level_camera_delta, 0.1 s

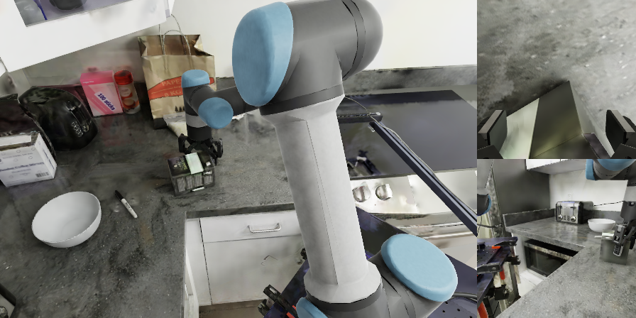R -120 673 728, -1 100 -8, 98 -1 -20, 75. Camera 723, 0 67 74, 100 0 0

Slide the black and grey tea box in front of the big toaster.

R487499484500495500500
